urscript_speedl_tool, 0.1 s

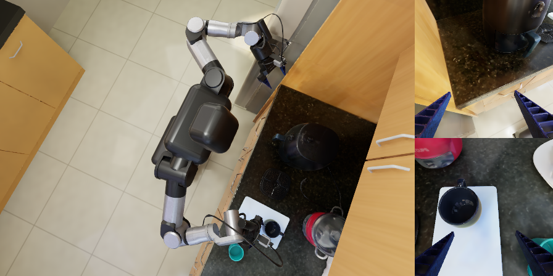R 252 1238 -250, 57 77 -28, -46 3 -89, 102. L 366 1152 526, 58 57 -58, -72 3 -69, 103. Camera 1353, 0 98 19, 100 0 0

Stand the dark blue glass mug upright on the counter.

speedl(in_tool([0.050, -0.099, 0.030, 0.15, -0.01, -0.34]), a=5) # right
rq_move(0) # right
speedl(in_tool([0.000, 0.000, 0.000, 0.00, 0.00, 0.00]), a=5) # left
rq_move(0) # left
